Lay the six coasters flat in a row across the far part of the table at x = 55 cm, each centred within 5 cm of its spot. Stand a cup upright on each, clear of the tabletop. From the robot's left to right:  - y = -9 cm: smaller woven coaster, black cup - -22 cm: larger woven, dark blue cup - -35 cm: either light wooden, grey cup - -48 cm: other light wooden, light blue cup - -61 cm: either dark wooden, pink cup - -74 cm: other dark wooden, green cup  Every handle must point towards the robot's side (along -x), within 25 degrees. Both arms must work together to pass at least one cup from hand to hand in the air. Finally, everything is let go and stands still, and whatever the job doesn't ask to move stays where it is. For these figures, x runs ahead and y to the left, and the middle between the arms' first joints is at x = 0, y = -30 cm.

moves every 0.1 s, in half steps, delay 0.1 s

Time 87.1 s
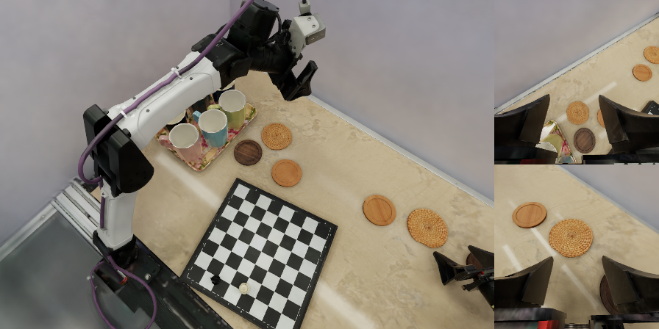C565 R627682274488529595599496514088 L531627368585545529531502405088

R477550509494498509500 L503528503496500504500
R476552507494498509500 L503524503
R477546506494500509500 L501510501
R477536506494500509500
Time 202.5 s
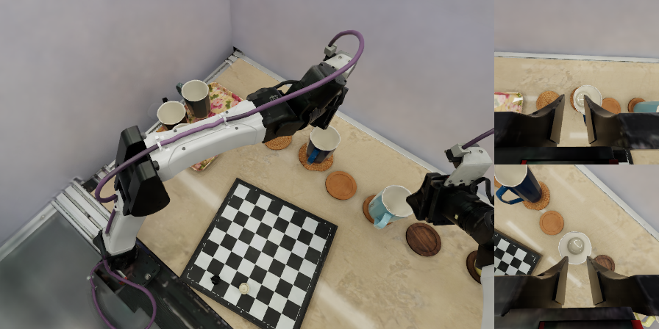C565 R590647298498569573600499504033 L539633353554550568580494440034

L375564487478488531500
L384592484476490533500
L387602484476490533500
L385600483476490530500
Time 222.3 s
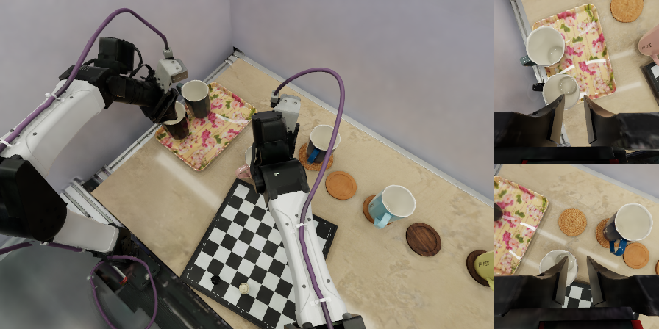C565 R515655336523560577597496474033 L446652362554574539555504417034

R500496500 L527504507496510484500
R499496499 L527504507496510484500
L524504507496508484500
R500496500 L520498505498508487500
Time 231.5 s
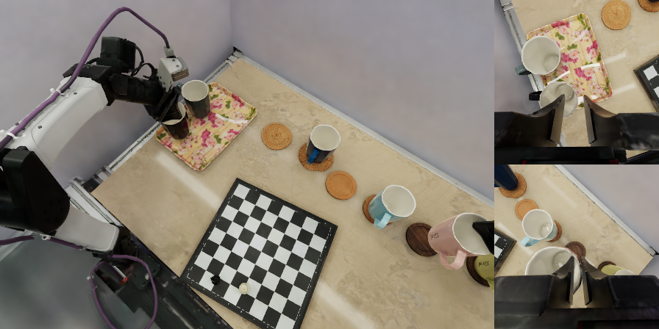C565 R617644281500563577600494505011 L449653363561571535551499414034

R530546529511488508490
R529544528514488508490
R520532525514488508490
R513524524514488508490
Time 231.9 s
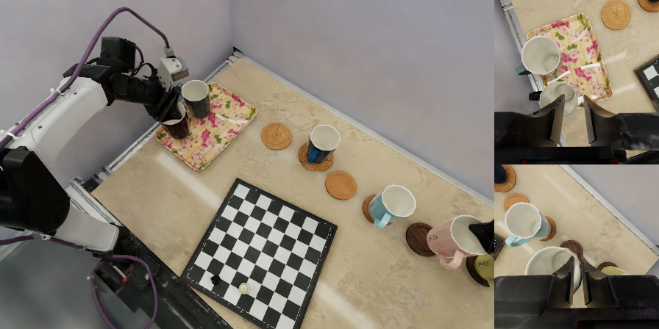C565 R621652282499565576600495505011 L449653363561571535551499414034

R505520524514488508490
R502520524514488508490
R500522523514488508490
R497528520513488510490
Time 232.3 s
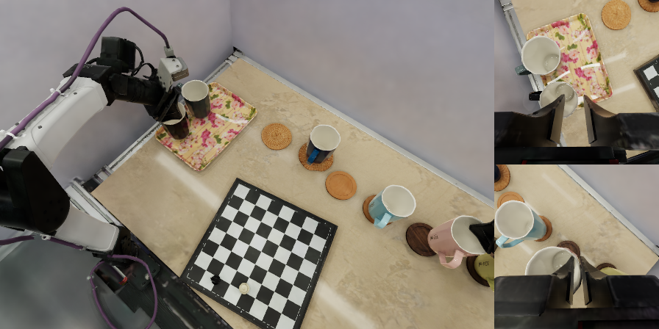C565 R623653283500564577600494505011 L449653363561571535551499414034

R496536518511488511490
R493544516509488514490
R492544514509488514490
R492538514509488514490
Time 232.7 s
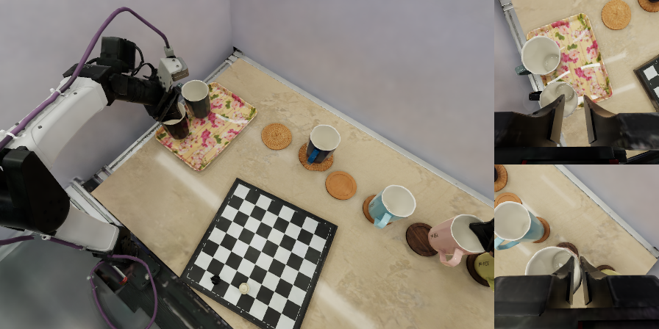C565 R624655284501563578600493505011 L449653363561571535551499414034

R490532513507488513490
R490526513509488511490
R490522513509488511490
R490520513510488513490
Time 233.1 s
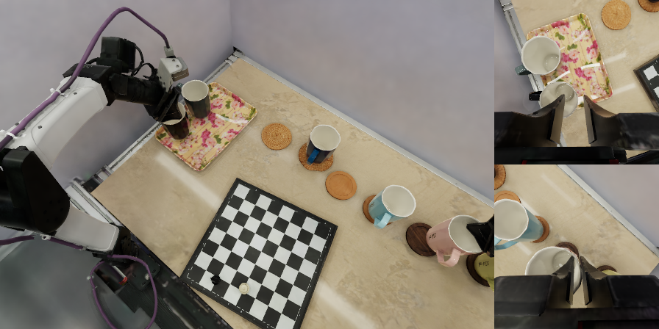C565 R624656284500563577600493505011 L449653363561571535551499414034

R490522513510488513490
R489520511509490511490
R490510510507492510490
R489496509507492507490
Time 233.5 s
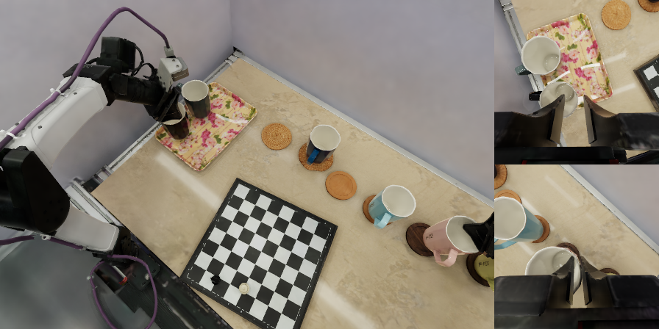C565 R624660285496562578600497507011 L449653363561571535551499414034

R489490506507494504490
R493488504
R499490501
R500494500
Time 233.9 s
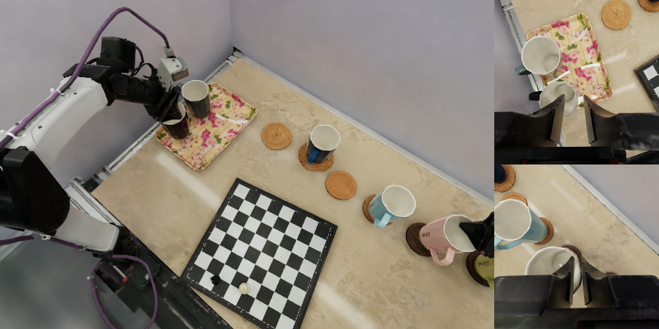C565 R623659286492560580599499510011 L449653363561571535551499414034

R501494499
R501494499
R501494499
R501494499
R501496499
R501496499
R501496499
R501496499
R501496499
R501496499
R501496499
R501496499
R501510499 L503518500
R501526499 L503536500
R501540499 L501550501
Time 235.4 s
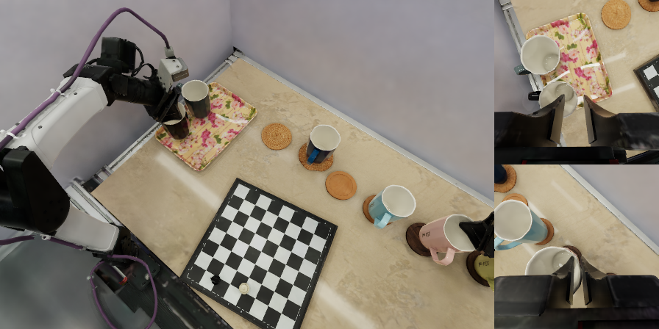C565 R623660286492559580599499510011 L449655362561572534551497414034

R500548497 L502550510
R501542499 L502542518507500499500
R504538501 L503540523507500499500
R506524503 L503538523507500499500
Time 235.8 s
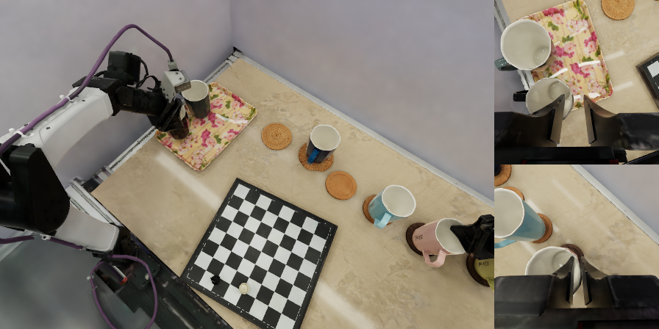C565 R622668285492560580599500510011 L449662360561572533551496414034

R504514501 L504542521506500500500
R501514499 L504532518
R500512497 L502520518
R500510497497500500523 L502510518506500500500
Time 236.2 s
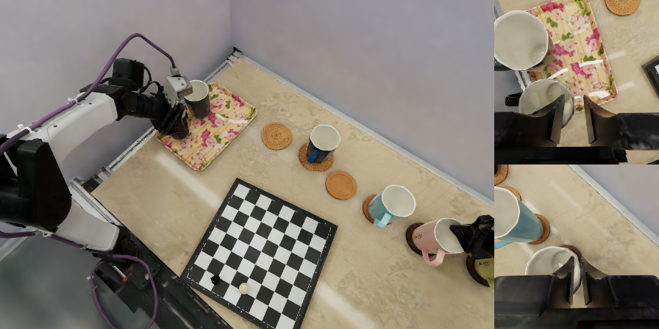C565 R623668286493559581600499510011 L449667361561572534551497414034

R500506497497500500523 L502508516
R499508496497500500521 L502508513
R496510496 L500510511
R496510496 L500510511
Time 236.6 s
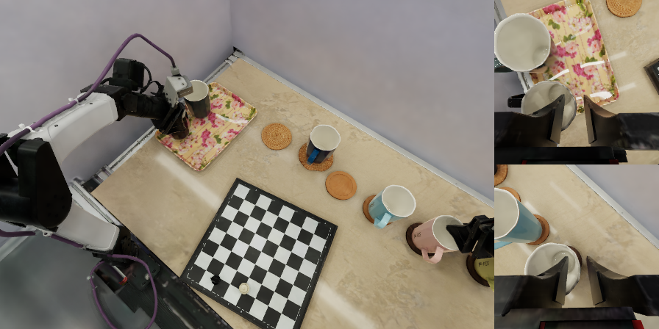C565 R623667286493558581600498510033 L449667362561571535551498414034

R496510493 L500508506
R494486494 L500504503501500499466
R494462494 L499500501501500499466
R493432493 L499498501500500500478
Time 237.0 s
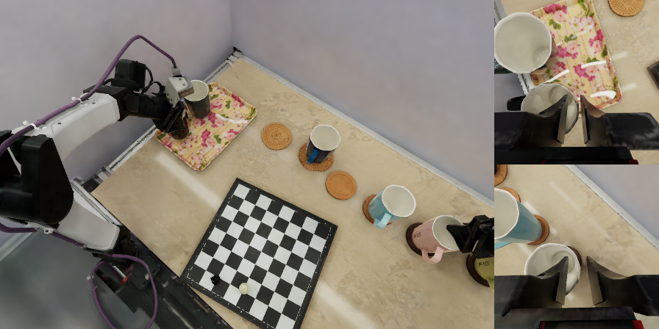C565 R623667286493559581600498510033 L450668363561571535551499414009

R493408493 L501498499500500500491
R489434489 L501498499500500500491
R466448475493504504500 L499498499500498500491
R443458464492508509500
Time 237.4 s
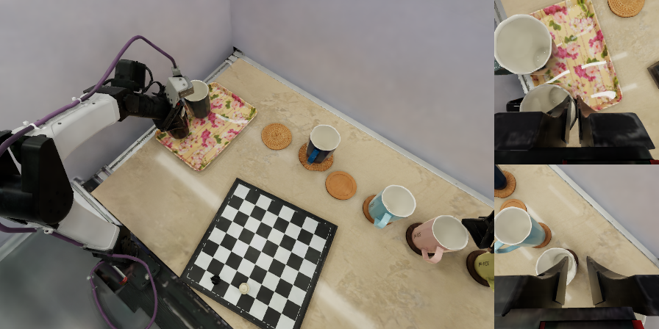C565 R624653287495557582599495510033 L450668363561571535551499414010

R443468464492508509500
R443472467493510507500 L500468503503500500491
R445484474492510506500 L500440506
R456510482490510507500 L504410504506494500491
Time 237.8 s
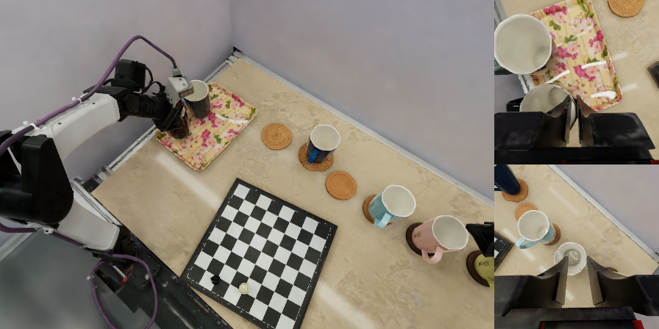C565 R616645281496556582600497507033 L450668363561571534551498414010

R474516495492508506500 L511382506507490499491
R493518501494506503500 L513376513514490497491
R499522501493506501500 L530364507518482496491
R497524500493504501500 L542364500520474494491
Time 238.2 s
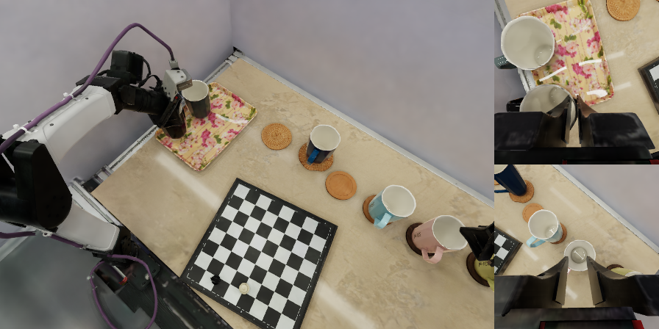C565 R613644280497557582600498505033 L450659362558573535556495417010

R497522500492504503500 L548370494518470496491
R496518501494502503500 L555370495517462494491
R496514501 L557372499517454494491
R497512500 L548386505517458494491
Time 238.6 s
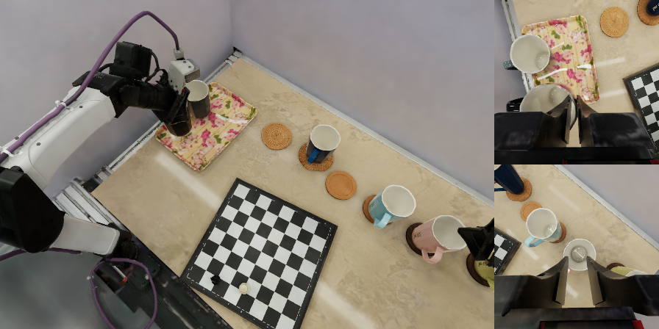C565 R613646280498558581600498504033 L458649357553574543566496425010

R499512499 L552394501518454493491
R500510500 L555398501517450491491
R500508500 L550404504520454491491
R500508500 L559402502520452488491
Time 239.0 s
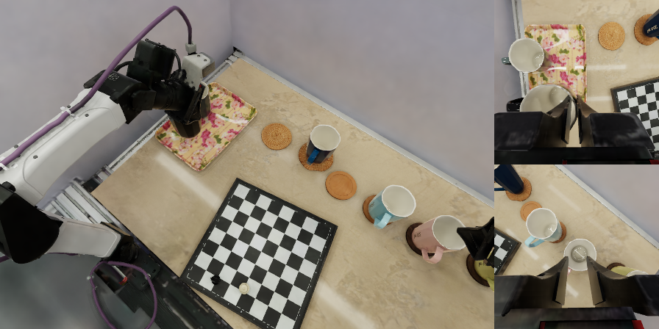C565 R613646280498559581600498504033 L468644353544575550577497437010

R500508500 L562408505520448488491
R500508500 L552418509520452491491
R500508500 L562434508517450491491
R500508500 L565450508513444493491
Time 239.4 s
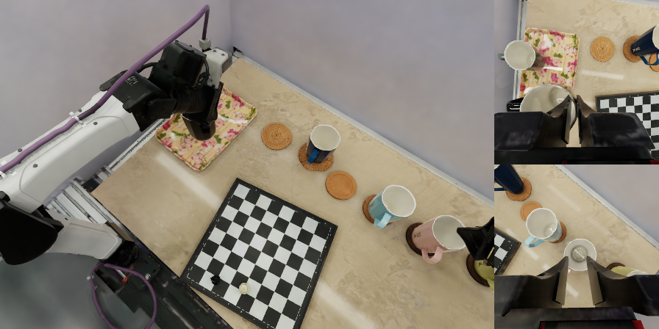C565 R613646280498559581600498504033 L479638350536573558587497450010

R500508500 L552456509513450496491
R500508500 L559462505513448493491
R500506500 L557466502515444493491
L543462508517448494491
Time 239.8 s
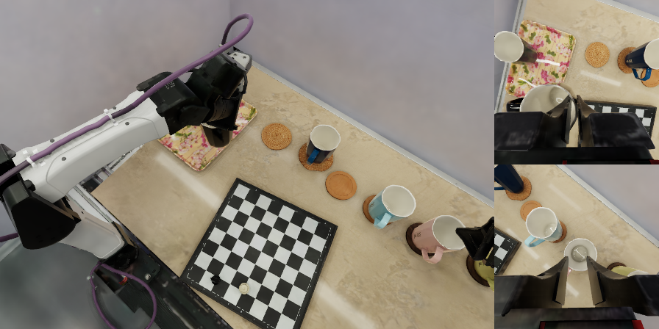C565 R613647280497559580600499504033 L489639347523574563595497468010

L551474502516448496491
R500496500 L548486499514446494491
R500496500 L537482505514450497491
L540496500514450497491
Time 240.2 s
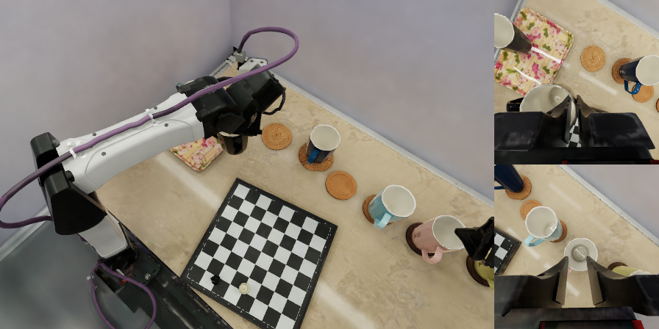C565 R613647280497560580600500504033 L500643344511575566599497486010

L535504495514448500491
R500496500 L527498501516452501491
L525510497517456503491
L514516497516460504491
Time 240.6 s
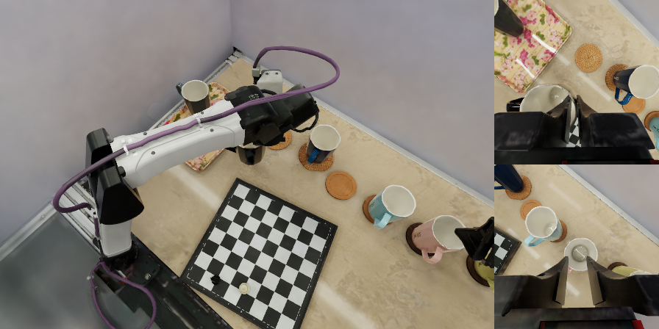C565 R613647280497560580600500504033 L509650341499576565600497505010

R500496500 L506512500517462505491
L506506503517466505491
L499490507517474505491
L492482509517482505491
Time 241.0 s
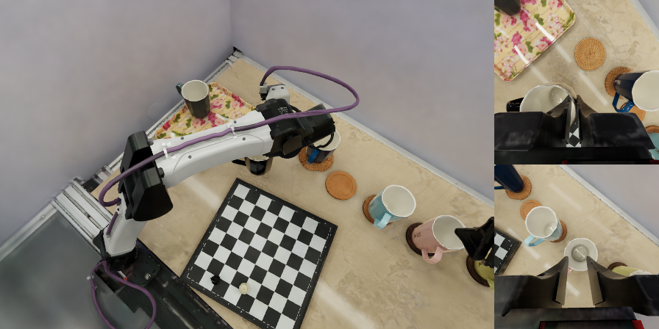C565 R613647280497560580600500504033 L512659339488576564598498520010

L487478510517486505491
L486478511517490505491
L489482511517492508491
L490486510516494510491
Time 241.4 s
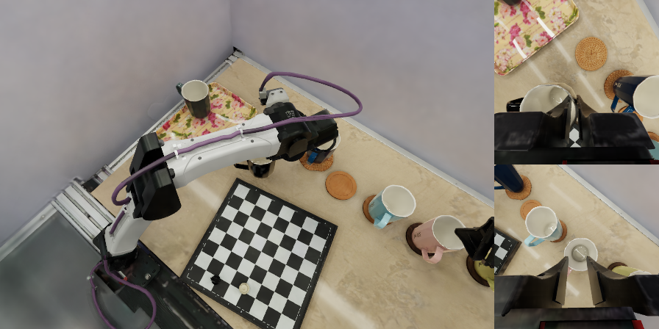C565 R613647280497560580600500504033 L513660339486576563597497525010

L492488509516496510491
L492486509516496510491
L493482510516496510491
L489478511516496510491
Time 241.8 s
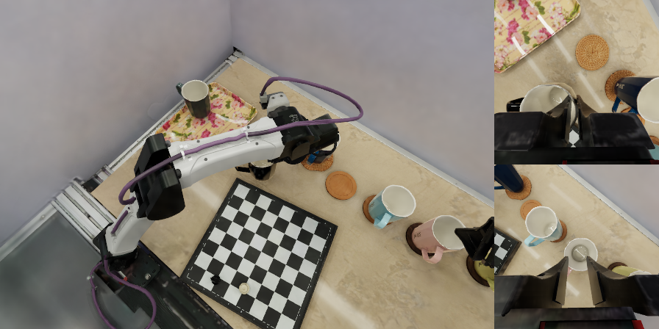C565 R613647280497560580600500504033 L513663339484576563596497527010

L489474511516498510491
L487466513517500508491
L487460513517500508491
L487460513517500508491
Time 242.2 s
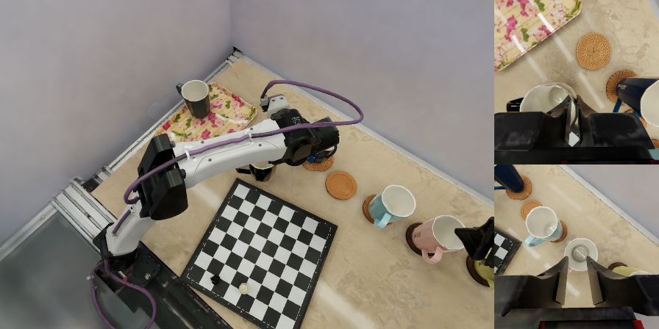C565 R612647280497559580600500504033 L513665339483576563596498528010

L487460513517500508491
L489464511516500507491
L492470511511500506491
L490480510510500504491
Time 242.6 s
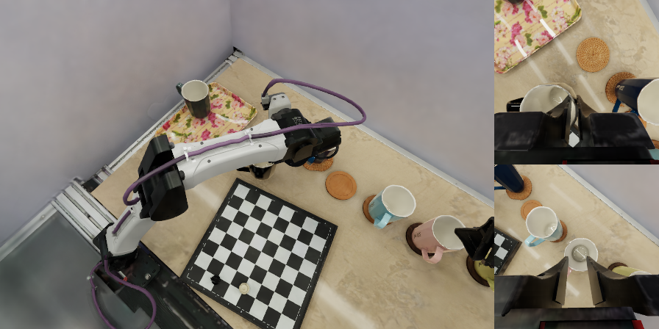C565 R612647280497559580600500504033 L513662339482573566596499528010

L493486507506500503491
L494494506
L497498503
L500498500
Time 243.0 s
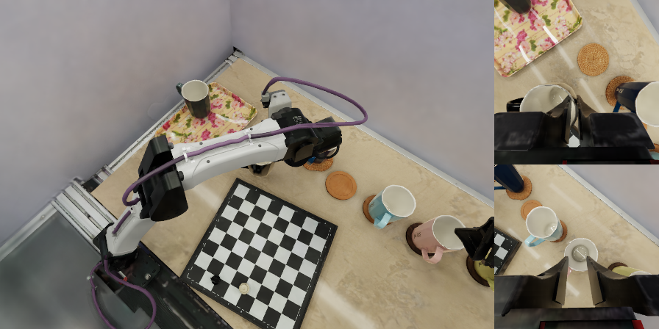C565 R612647280497559580600500504033 L512660340480571568596500528010

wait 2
L500512500
L500526500
L499540499
L499548499
L501544501
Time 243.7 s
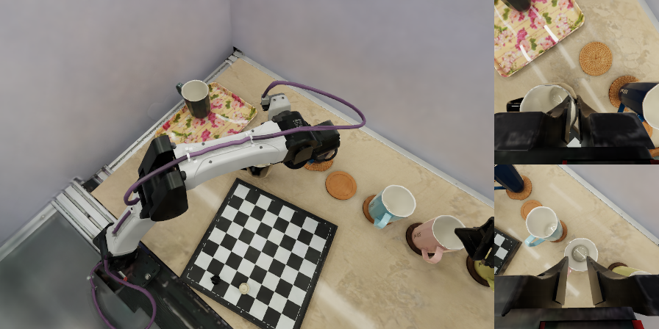C565 R612647280497559580600500504033 L511666340478571567596503528010

L507536504501500493491
L507524504501500493491
L507510504501500493491
L506506503501500493491
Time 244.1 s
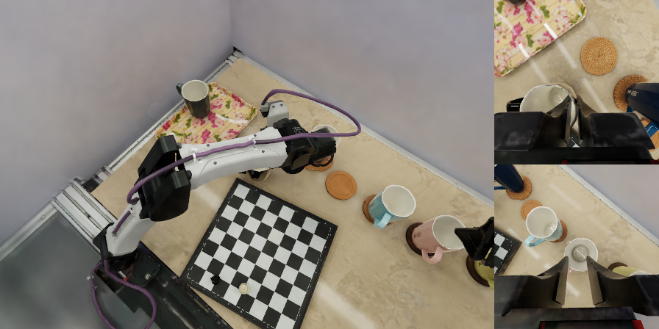C565 R612647280497559580600500504033 L511669340479571567596503528010

L506506503
L504504501500500494526
L504500501500500494526
L504470501500500494523
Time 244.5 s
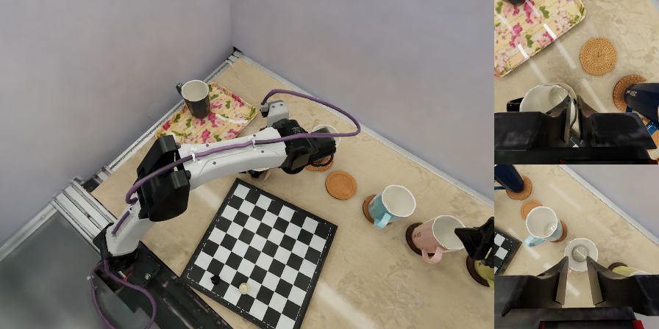C565 R612647280497559580600500504033 L511669340480570568596501528033

L501442499
L497410497497506500500
L493382499497514500500
L480398497494530506500
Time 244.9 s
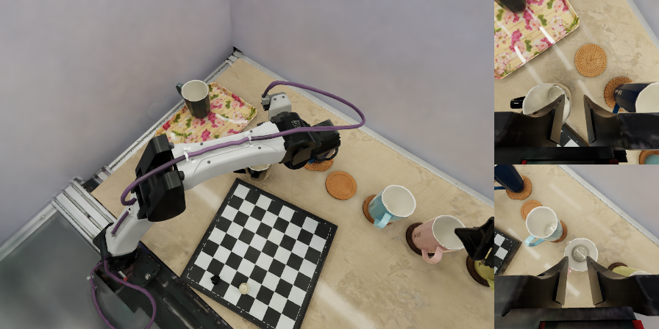C565 R612647280497559580600500504033 L514658341484569571597496526034

L472416495493542510500
L474444495493550510500
L482472499492554509500
L494504503489558506500
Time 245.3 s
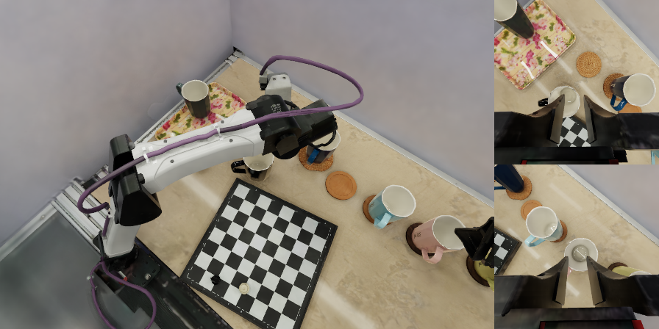C565 R612647280497559580600500504033 L507643340494567574600501507034

L507520504489562503500
L516530504489564500500
L521528504490566496500
L524528504493566493500
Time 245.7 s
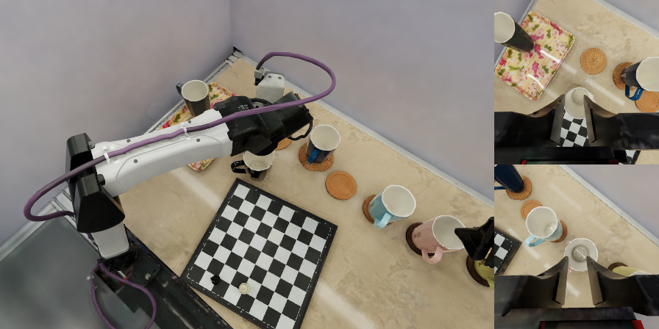C565 R612647280497559580600500504033 L502646341507569572598507483034

L527530504493566490500
L533522501494552489500
L535520501494548489500
L537520500494544489500
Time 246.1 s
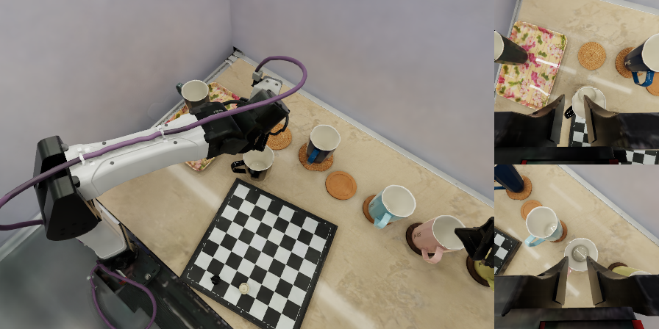C565 R612647280497559580600500504033 L501648343522570568592508462034

L528526497493544490500
L525524497493538490500
L528520497494538489500
L530518495494538489500
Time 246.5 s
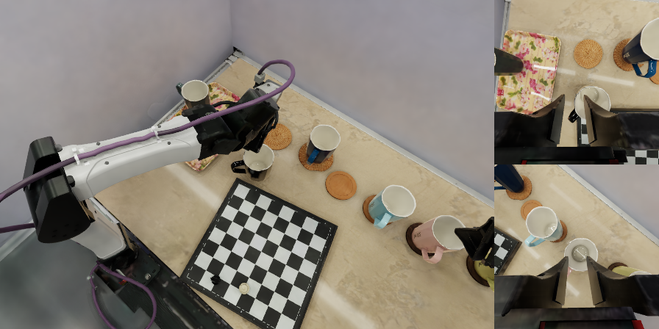C565 R612647280497559580600500504033 L500652343530571564586509450034

L527518495494536489500
L527514495494528489500
L528508494493522487500
L531504491493516487500
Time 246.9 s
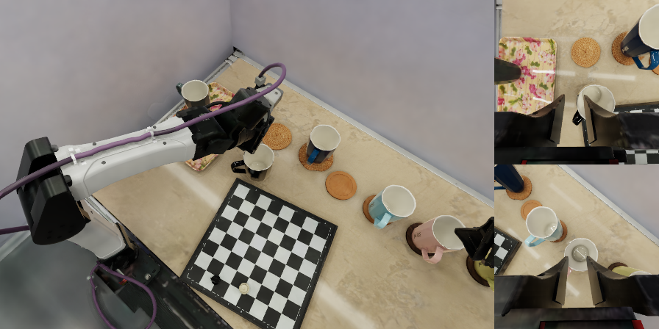C565 R612647280497559580600500504033 L500653343536571561581509442034

L528506491493514487500
L527506493493512487500
L525506494493512487500
L523506494493510490500
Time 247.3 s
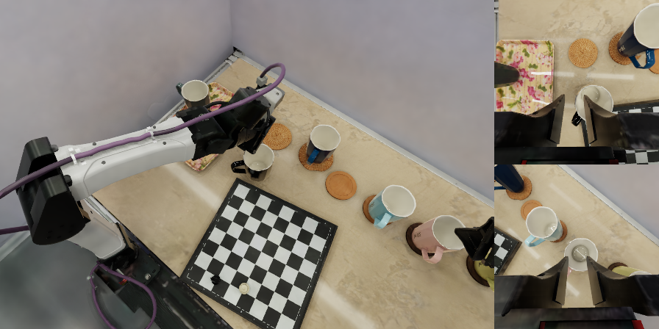C565 R612647280497559580600500504033 L501653343539570559579507439034

L518504493494508492500
L513506493496506496500
L508506494
L503506497
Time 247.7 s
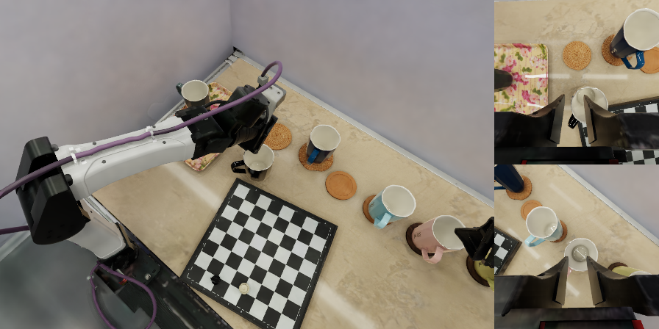C565 R612647280497559580600500504033 L503653343544570557577503437034

L499506499
L499506499
L497506500
L497506500
L497504500
L497504500
L499504501
L499504501
L499504501
L497504500
L497504500
L499504501
L499504501
L499504501
L489518497500502503500
L479532493500506503500
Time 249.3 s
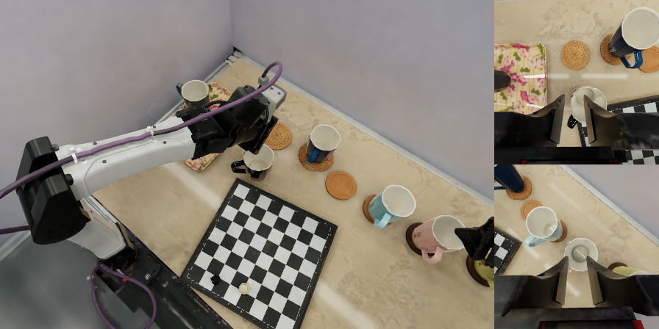C565 R612647280497559580600500504033 L503654342544570556577503436034

L480546495500506500500
L489540500501506496500
L507520507506504489500
L520512508507504484500
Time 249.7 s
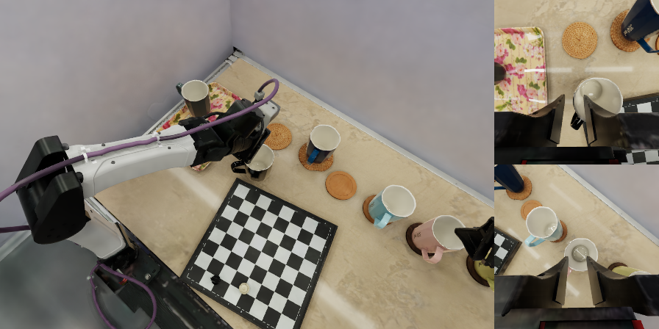C565 R612647280497559580600500504033 L498665341540574554576506435034

L521514507505504486500
L520520505504504487500
L517512505503504489500
L516506504501504490500
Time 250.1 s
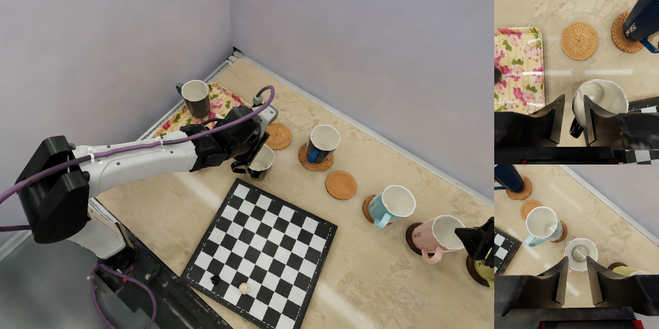C565 R612647280497559580600500504033 L499669341542572555576506435034

L516498504500504492500
L516494504500504492500
L513494501500502494500
L510496501
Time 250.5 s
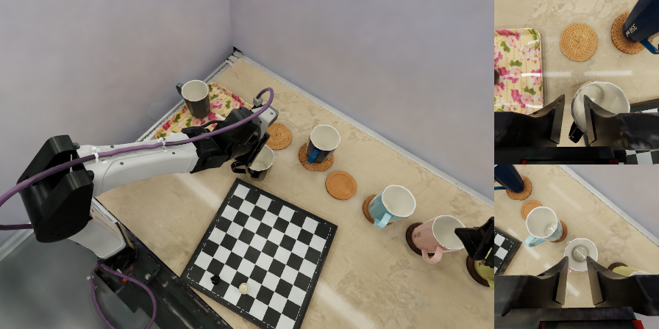C565 R612647280497559580600500504033 L500669342543571555576505435034

L507496501
L504498501
L503498500500500497466
L501496501500500497466
